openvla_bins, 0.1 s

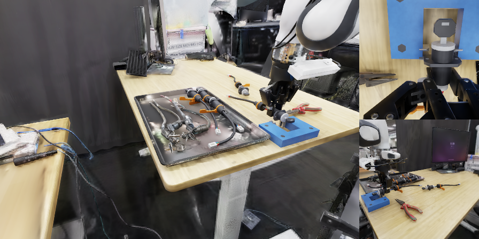R 306 -26 650, 2 86 51, -93 20 -30, 27. Camera 346, -3 -88 -48

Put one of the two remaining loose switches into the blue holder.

128 128 128 128 128 128 0
